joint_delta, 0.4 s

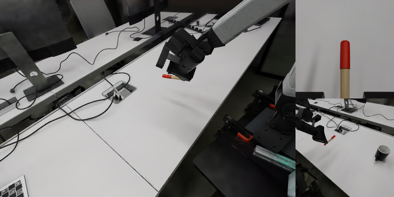R joints 23 92 49 -11 22 -18, 351 67 137, 65 -14 -75, 38 -80 47, 10. Camera -26 458 527, 66 -34 -67, -57 -81 -14

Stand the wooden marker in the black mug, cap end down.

R420529603439510288490
